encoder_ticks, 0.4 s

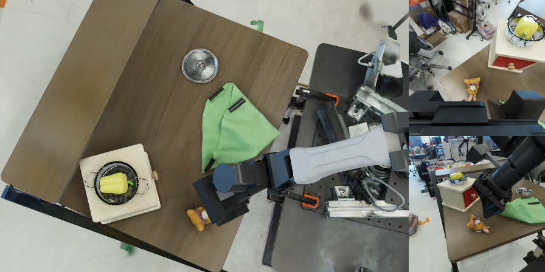R joints 24 112 68 -6 -12 -15, 408 208 82, 49 44 -75, 68 -73 2, 57. Camera 417 316 1199, 6 -22 -97, -96 -28 1
2322,3319,2818,1977,1916,1879,57

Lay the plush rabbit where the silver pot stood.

2330,3282,2783,2011,1903,1870,57
